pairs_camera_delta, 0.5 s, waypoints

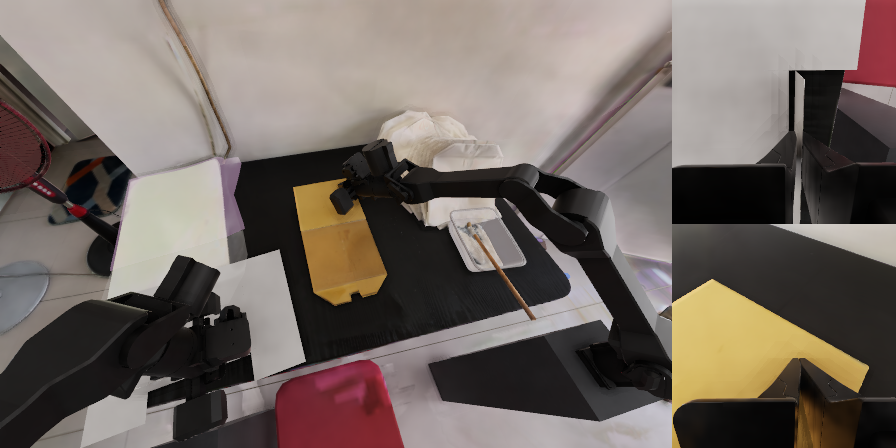R 16 -110 696, -63 -12 77, 64 -63 43, 0. L -203 239 421, 5 56 83, 32 77 -55, 0. Camera 530, 1 -56 -83

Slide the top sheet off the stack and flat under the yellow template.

R: position x=-1 y=-1 z=-2 rotation rx=-0.2 ry=+0.6 rz=-0.1 | L: position x=+3 y=+9 z=-4 rotation rx=+0.0 ry=-0.1 rz=+0.0
